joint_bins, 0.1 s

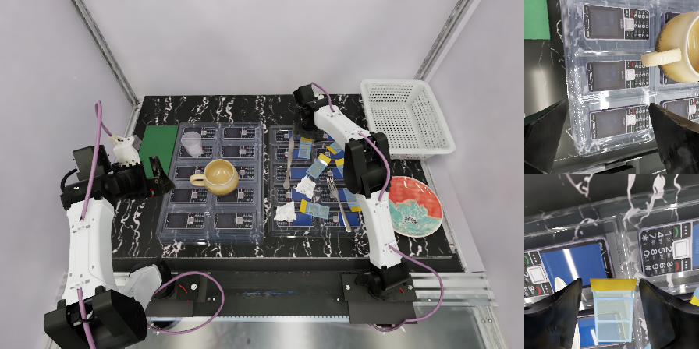R joints 20 141 121 -44 14 27, 527 -140 36, 49 -9 -87, -18 -98 0, 57. L joints 21 58 52 -49 28 7, 242 316 180, 65 -27 -71, -4 -95 32, 84. Camera -122 9 856, 51 2 -86, 1 -100 -2

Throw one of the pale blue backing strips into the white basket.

128 127 126 130 128 128 149 128 128 128 128 128 128 255
